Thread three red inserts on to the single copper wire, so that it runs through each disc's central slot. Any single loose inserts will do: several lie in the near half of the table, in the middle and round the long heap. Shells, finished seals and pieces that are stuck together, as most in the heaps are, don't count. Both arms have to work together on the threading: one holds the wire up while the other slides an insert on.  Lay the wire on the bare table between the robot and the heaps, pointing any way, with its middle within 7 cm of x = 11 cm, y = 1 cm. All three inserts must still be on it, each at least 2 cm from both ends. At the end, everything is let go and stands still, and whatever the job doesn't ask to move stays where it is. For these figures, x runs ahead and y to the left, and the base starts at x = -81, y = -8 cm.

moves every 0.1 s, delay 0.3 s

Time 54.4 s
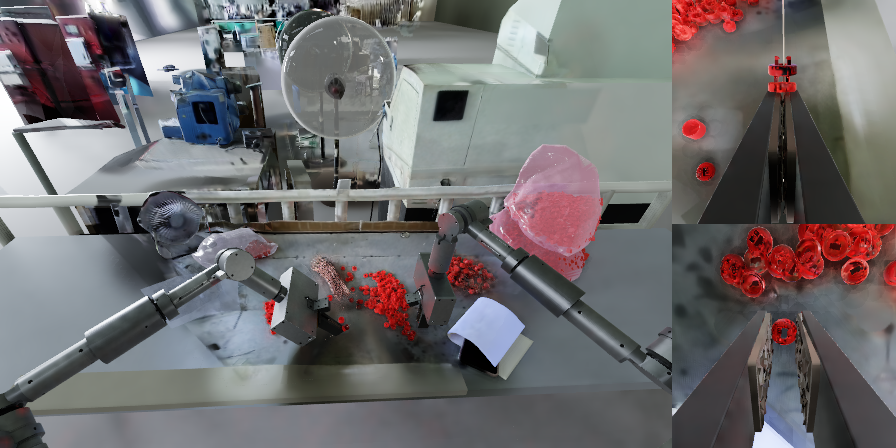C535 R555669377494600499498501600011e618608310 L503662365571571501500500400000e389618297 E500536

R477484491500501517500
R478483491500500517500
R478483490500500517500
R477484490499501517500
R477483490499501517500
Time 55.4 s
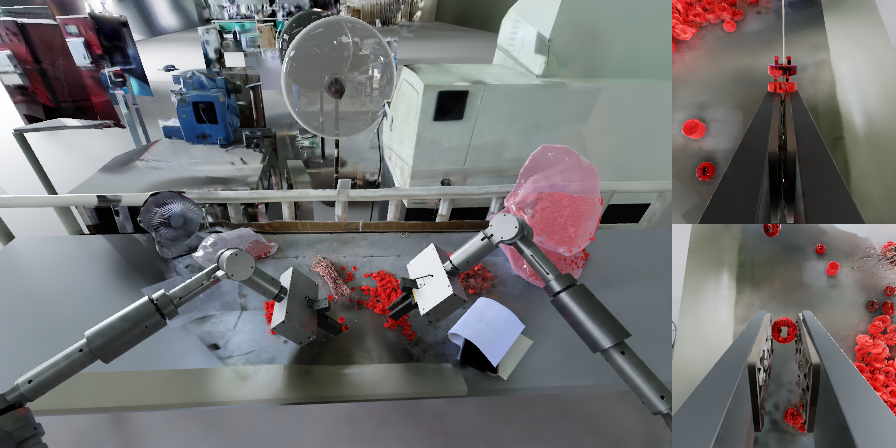C535 R531649368434575498499501600011e622619294 L503662365571571501500500400000e389618298 E500536

R490500498
R492501499
R495501500
R496501500
R495502500
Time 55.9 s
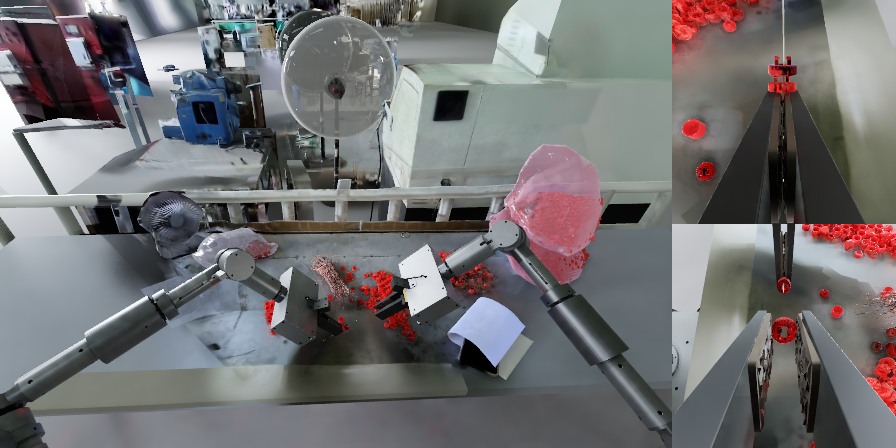C535 R524646365430571499500501600011e619621291 L503662365571571501500500400000e389618298 E500536

R495502500
R495502500
R496502501
R498501500
hold
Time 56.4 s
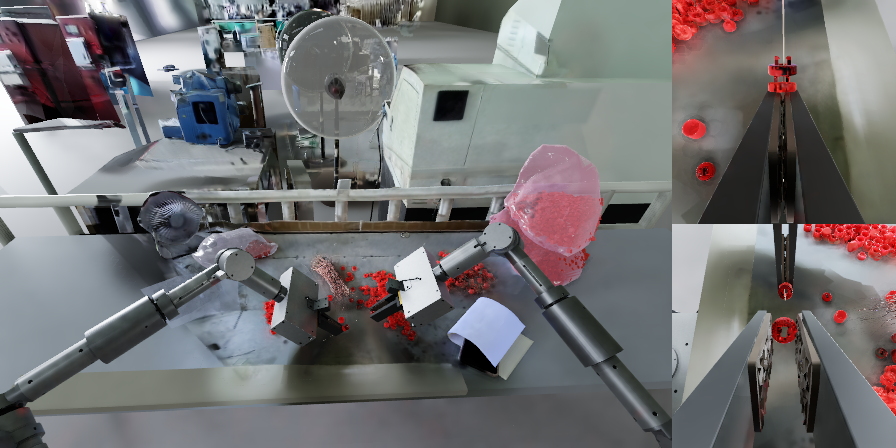C535 R522647365430571499500501600011e618622291 L503662365571571501500500400000e389618298 E500536

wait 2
R497501501
R495501501
R497500500
R497501500
R495501500
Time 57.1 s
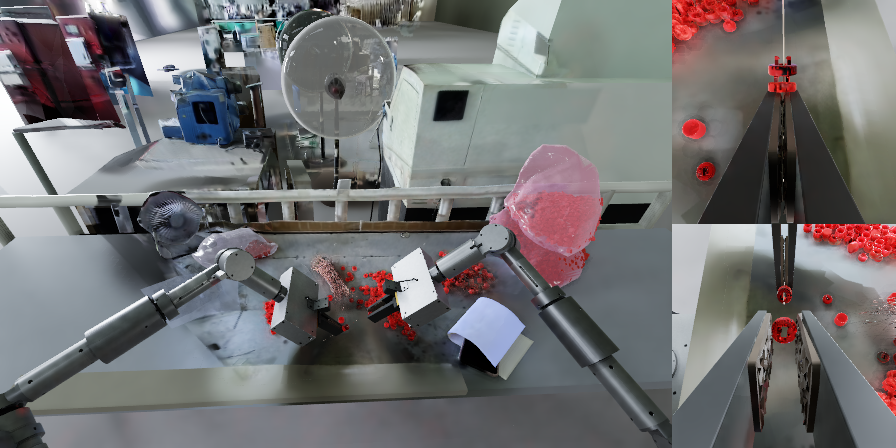C535 R520648365430571499500501600011e617622291 L503662365571571501500500400000e389618298 E500536

R497501500
R497502500
R497503500
R498501500
hold
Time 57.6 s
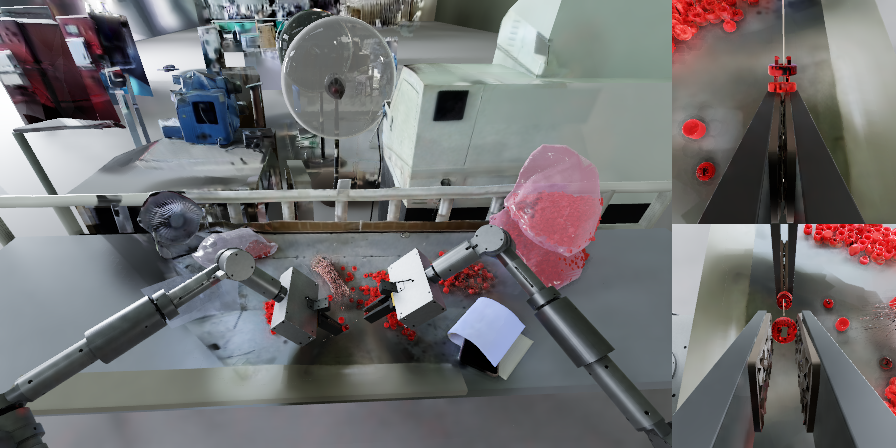C535 R519649365430571499500501600011e615622291 L503662365571571501500500400000e389618298 E500536

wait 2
R499500500
R497501500
R497501500
R497501500
R497502500
R497501500
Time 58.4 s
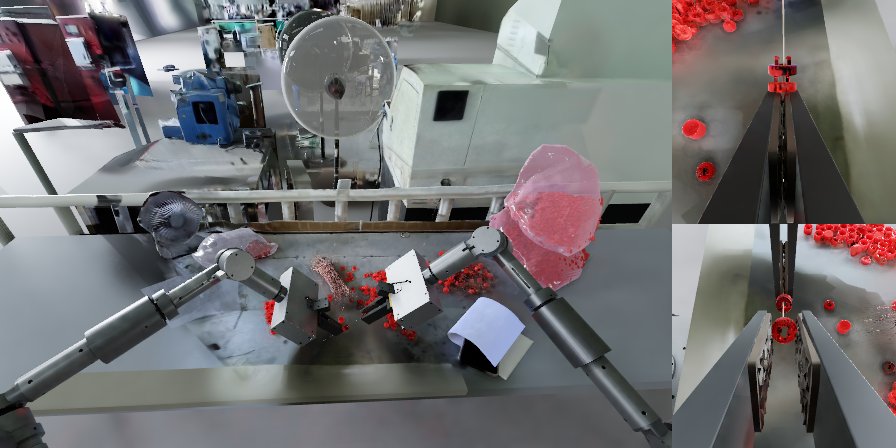C535 R518649365430571499500501600011e615622291 L503662365571571501500500400000e389618298 E500536

R497501500
R497501500
R497502500
R497503500
R497503500
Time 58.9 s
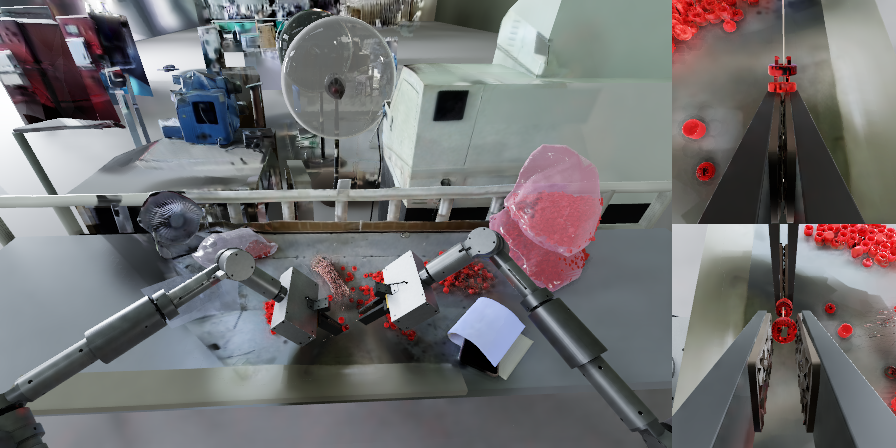C535 R516650365430571499500501600011e614622291 L503662365571571501500500400000e389618298 E500536

R497503500
R497503500
R497502500
R497502500
R497503500
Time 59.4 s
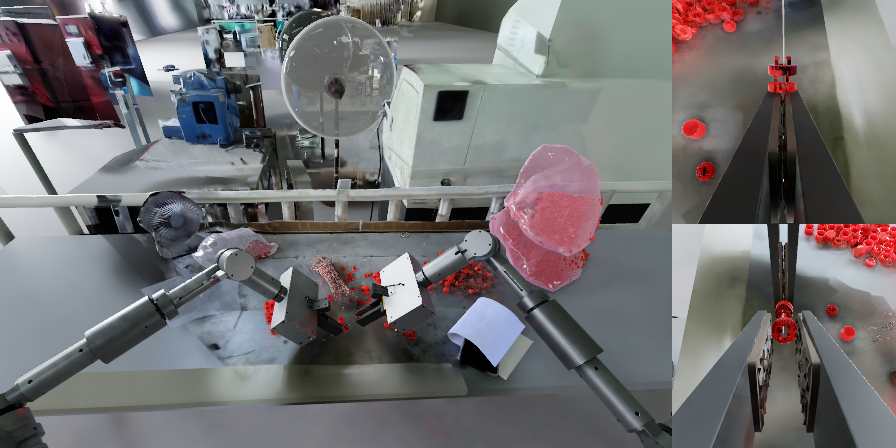C535 R514652365430571499500501600011e613622291 L503662365571571501500500400000e389618298 E500536

R498503500
R497503500
R497503500
R497502500
R497502500
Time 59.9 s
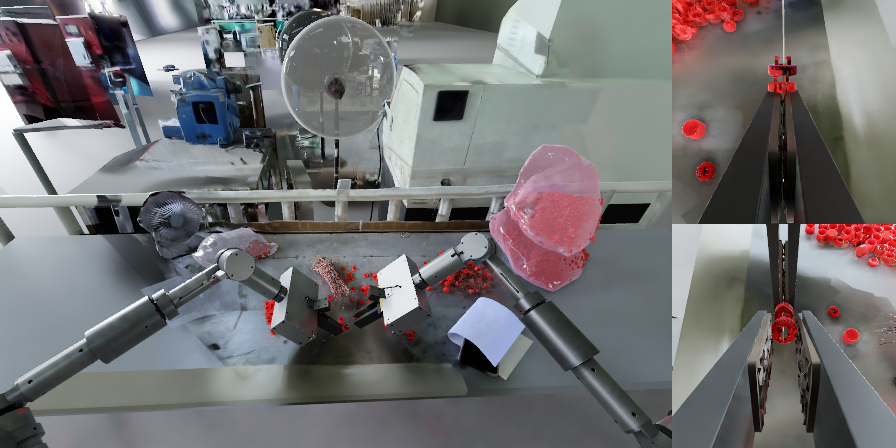C535 R513653366430571499500501600011e612623291 L503662365571571501500500400000e389618298 E500536

R497503500
R497503500
R497502500
R498501500
hold
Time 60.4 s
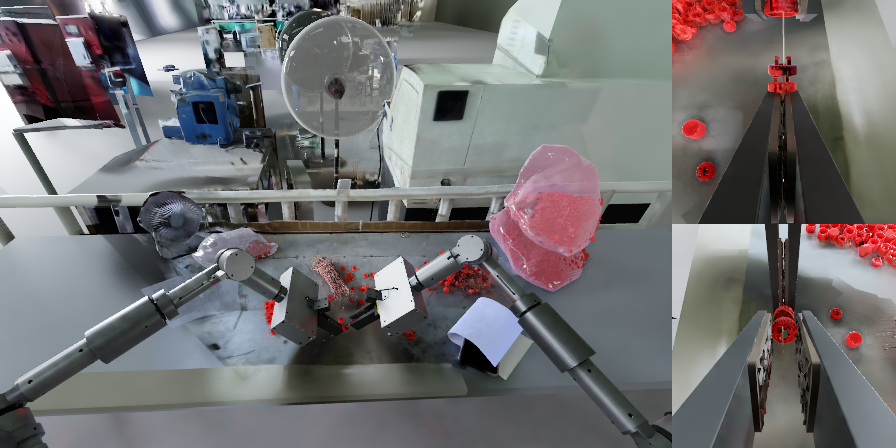C535 R511655365430571499500501600011e611623291 L503662365571571501500500400000e389618298 E500536

hold
hold
R500500500500500500514
R500500500500499500510
hold
hold
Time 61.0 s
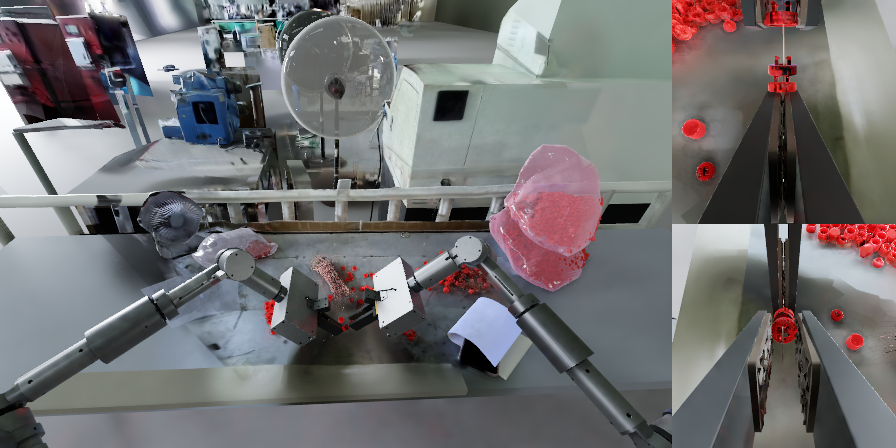C535 R511655365430571499500501600020e611623291 L503662365571571501500500400000e389618298 E500536

hold
hold
R505495500
R510490500
R518483500500500500508
R524477500500501500508
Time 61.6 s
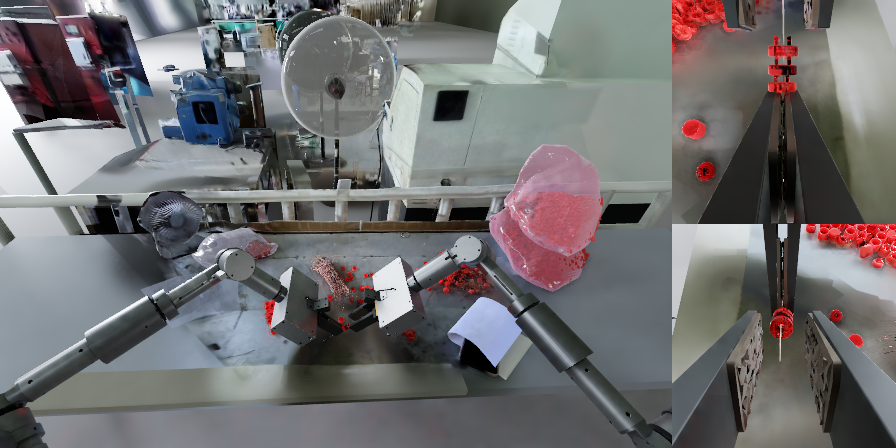C535 R511655365430571499499501600021e611623291 L503662365571571501500500400000e389618298 E500536

R517485500
R517485501
R522478500
R516484501
R511490501 L499503498500500506500
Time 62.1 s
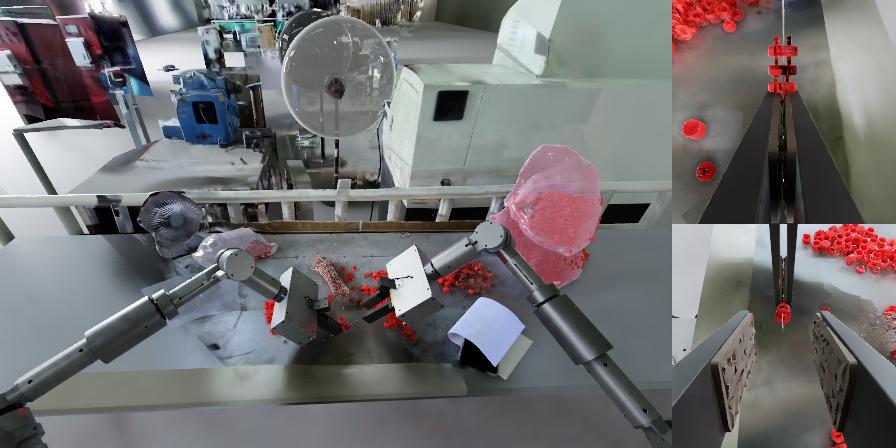C535 R520645365430571499499501600029e616621292 L503662365571571501500500400000e389617298 E500536

R512489500 L498507497500500511500
R507493500 L497507498501501515500
R502498500 L497506498501501518500
L498505498501500518500
L499504498501500518500
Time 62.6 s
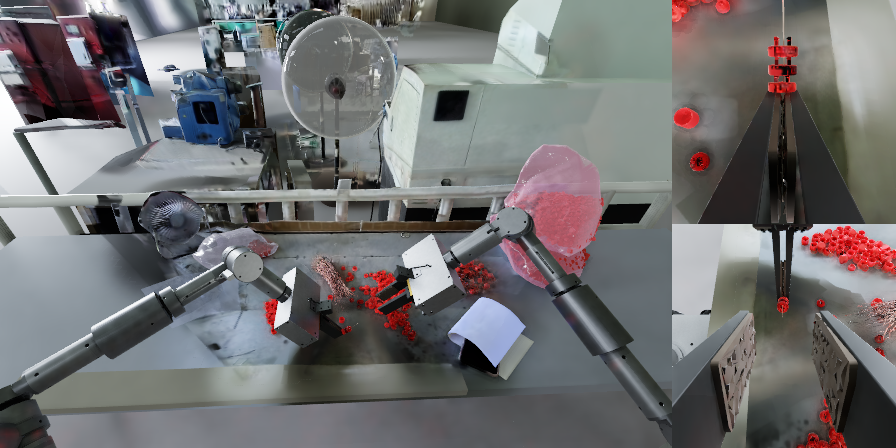C535 R527638366429571499500500600029e620620293 L502665364560580500500500400000e393615302 E500536

L499504497500501518500
L499504498500501518500
L499504498501501518500
L499504498501501518500
L499505498500500517500
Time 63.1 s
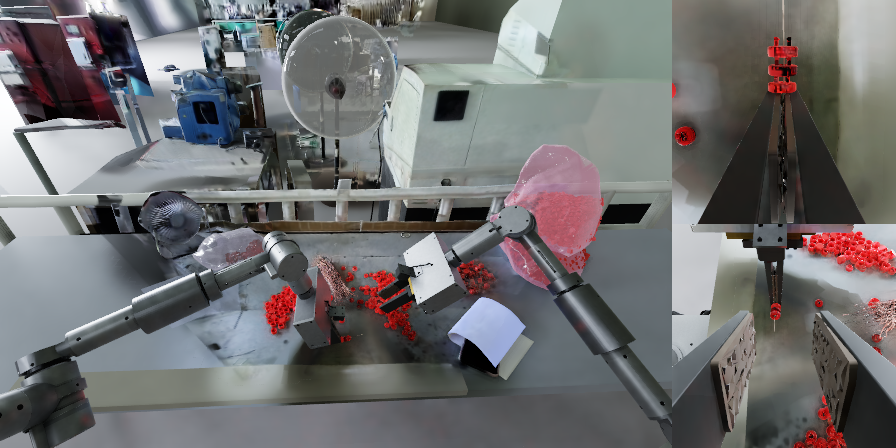C535 R527638366429571499500500600029e620620293 L501668363532595500500500400000e403607311 E500536

L499505498500500515500
L500503498501501509500
L501503499
L500505499
L500505500
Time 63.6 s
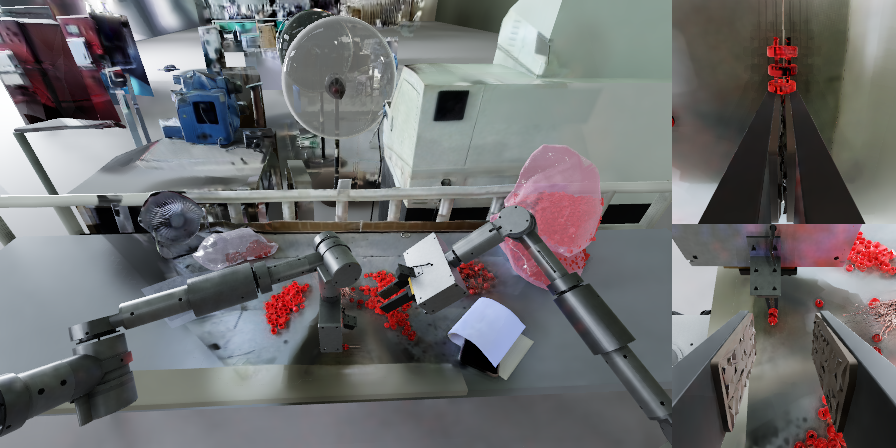C535 R527638366429571499500501600029e620620293 L500671361501600500499500400000e419599317 E500536

L500505500
L500505500
L500504499
L500502499
hold
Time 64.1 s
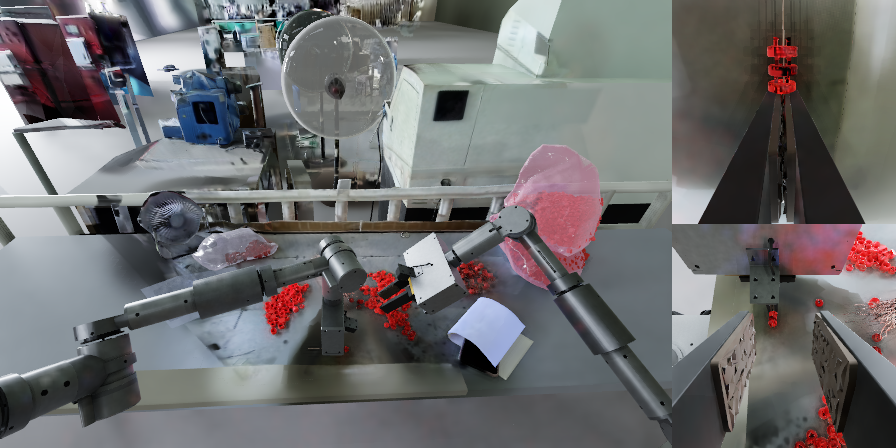C535 R527638366429571499499501600029e620620293 L500674361501600501500501400000e420599316 E500536

hold
hold
L500500500500500500514
L500500500500499500512
hold
hold
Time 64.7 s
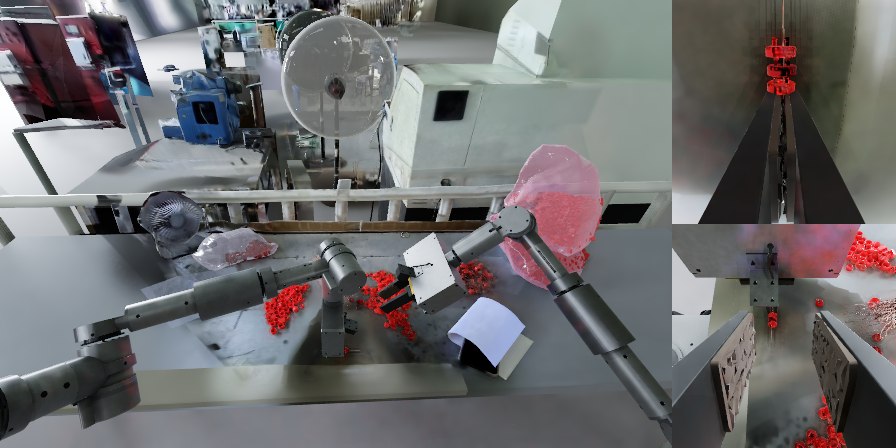C535 R527638366429571499499501600029e620620293 L500674361500600501500501400008e420599316 E500536

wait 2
L497494500
L495488501
L495479500500500498506
L495471500500500496506
L494468501500500491507
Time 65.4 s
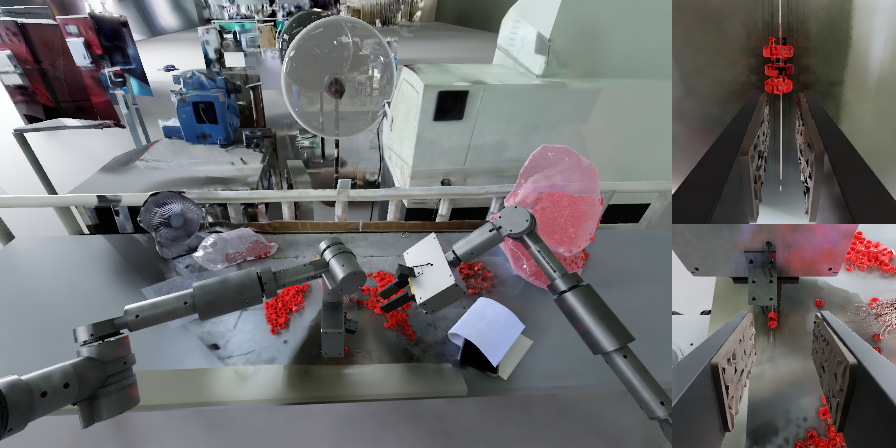C535 R527638366429571499499501600029e620620293 L499673361500600501500501400012e419599316 E500536

L492466501500500486506
L491470501500500486506
L492473501499500488505
L494479500499499493500
L495485500500499496500
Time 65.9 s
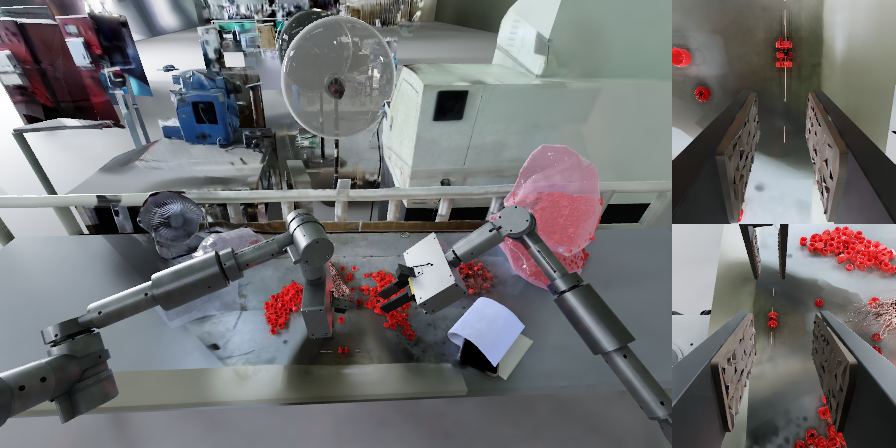C535 R527638366429571499499501600029e620620293 L496655361519598501500501400026e407601317 E500536

L498493501
hold
hold
hold
hold
